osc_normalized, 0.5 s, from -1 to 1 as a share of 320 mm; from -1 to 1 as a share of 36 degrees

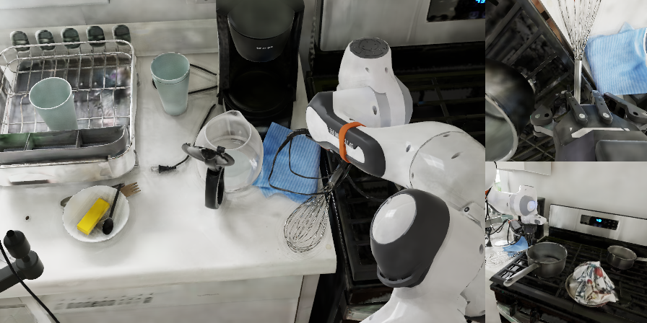R 614 -131 52, 0 -1 -100, 47 88 0, 40. Camera -202 42 1183, 58 4 -82, 7 -100 0

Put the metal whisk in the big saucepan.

[0.000, -0.004, 0.001, -0.014, 0.000, 0.002, 1.00]
